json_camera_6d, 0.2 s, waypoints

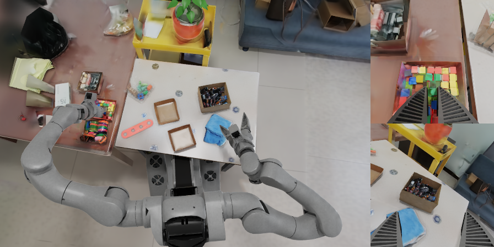R 234 -12 1140, -6 -56 83, 85 -47 -26, 119. L -485 -88 1375, 5 -12 99, 99 12 -4, 17. Camera 1329, -1 -31 -95
{"right": {"position": [0.234, -0.012, 1.140], "rotation": [-0.530, -0.683, -0.503, 0.846, -0.467, -0.256], "gripper": 0.119}, "left": {"position": [-0.485, -0.088, 1.375], "rotation": [0.111, -0.986, -0.123, 0.993, 0.116, -0.036], "gripper": 0.017}}

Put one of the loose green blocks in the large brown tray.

{"right": {"position": [0.234, -0.012, 1.140], "rotation": [-0.530, -0.683, -0.503, 0.846, -0.467, -0.256], "gripper": 0.120}, "left": {"position": [-0.484, -0.089, 1.378], "rotation": [0.104, -0.987, -0.126, 0.993, 0.110, -0.041], "gripper": 0.019}}
